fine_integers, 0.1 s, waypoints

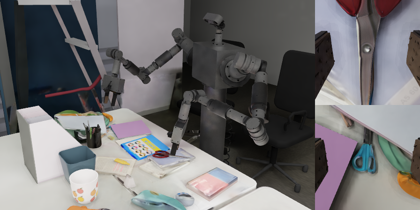R 558 -217 165, 27 13 -95, 45 -89 1, 60. L 342 301 61, 16 -12 -98, -58 -81 0, 53. Camera 934 1675 846, -32 -88 -34, -94 34 0
55762,-21667,16535,-29647,-7053,-4537,6025,34211,30126,6068,29150,-9344,2991,5253

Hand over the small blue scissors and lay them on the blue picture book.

55694,-21499,16496,-29649,-7036,-4434,5986,34211,30126,7568,29158,-9329,3016,7800
